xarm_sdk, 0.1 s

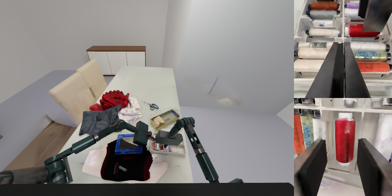R 419 -117 55, 1 22 -97, -4 -97 -22, 28. L 462 -52 66, -7 -77 -63, -100 9 1, 0. Base. Camera 104 0 780, 76 -1 -66, 0 -100 0
right.set_servo_cartesian([419.3, -116.8, 55.1, -167.1, -0.2, -2.6])
right.set_gripper_position(297)
left.set_servo_cartesian([462.1, -52.0, 65.7, 179.3, -51.0, -94.4])
left.set_gripper_position(0)
base.move(0.0, 0.0, 0.0)

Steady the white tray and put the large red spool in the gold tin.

right.set_servo_cartesian([420.6, -117.7, 51.5, -167.3, -0.4, -2.4])
right.set_gripper_position(298)
left.set_servo_cartesian([463.7, -52.9, 62.5, 179.8, -51.3, -94.6])
